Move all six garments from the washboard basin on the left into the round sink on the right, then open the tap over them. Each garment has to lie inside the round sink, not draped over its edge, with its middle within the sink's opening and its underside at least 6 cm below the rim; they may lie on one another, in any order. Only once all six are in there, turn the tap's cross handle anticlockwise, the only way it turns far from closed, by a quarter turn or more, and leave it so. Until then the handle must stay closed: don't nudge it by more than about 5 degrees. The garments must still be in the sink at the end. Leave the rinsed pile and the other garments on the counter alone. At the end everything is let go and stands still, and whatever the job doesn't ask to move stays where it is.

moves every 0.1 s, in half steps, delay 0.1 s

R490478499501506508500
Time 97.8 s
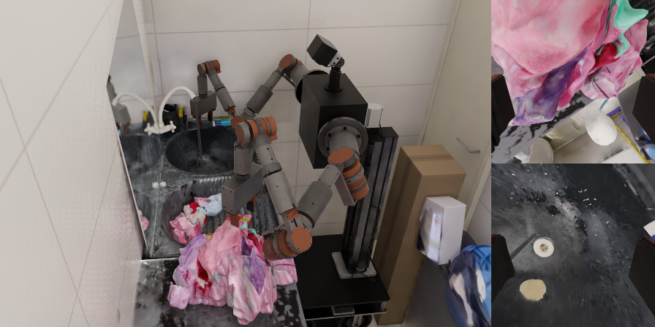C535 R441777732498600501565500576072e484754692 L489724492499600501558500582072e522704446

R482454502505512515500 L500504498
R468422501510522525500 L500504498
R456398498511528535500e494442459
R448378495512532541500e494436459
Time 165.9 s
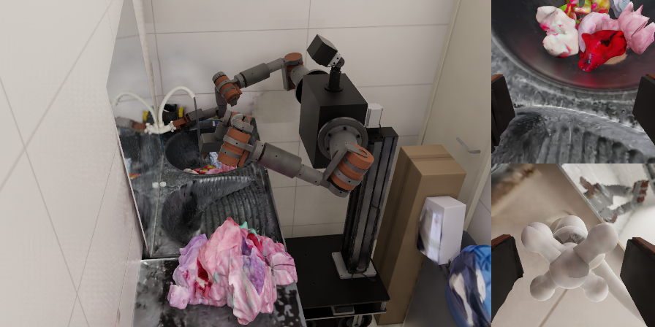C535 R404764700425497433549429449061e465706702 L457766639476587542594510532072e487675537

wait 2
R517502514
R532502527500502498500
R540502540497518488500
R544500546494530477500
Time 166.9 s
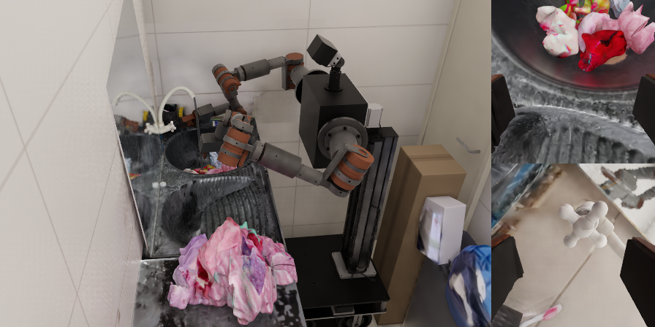C535 R416764711414507449526421444061e465698704 L457766639476587542594510532072e487675537

hold
hold
hold
hold
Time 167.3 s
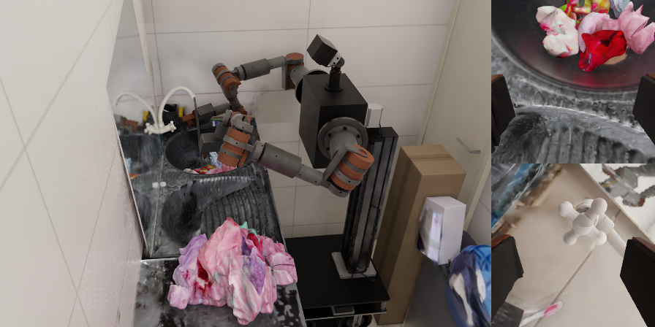C535 R416764711414507449526421444061e465697704 L457766639476587542594510532072e487675537

hold
hold
hold
hold
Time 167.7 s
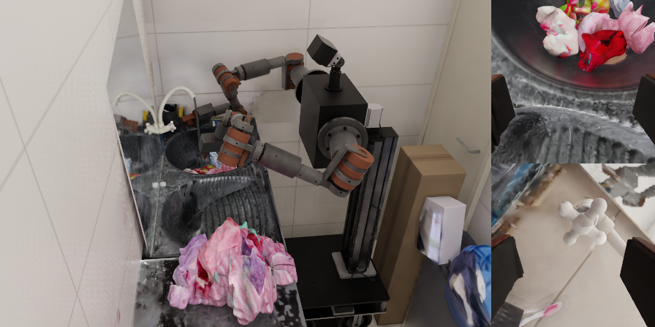C535 R416764711414507449526421444061e465697704 L457766639476587542594510532072e487675537

hold
hold
hold
hold
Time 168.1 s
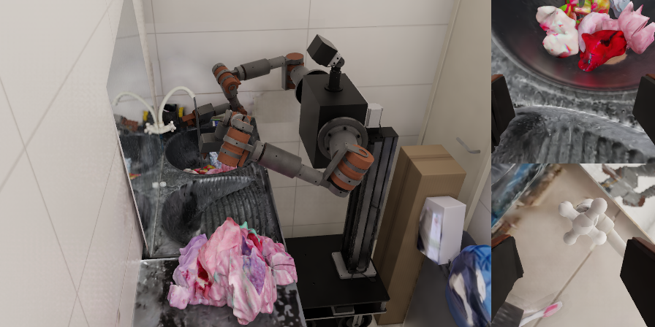C535 R416764711414507449526421444061e465697704 L457766639476587542594510532072e487675537

done
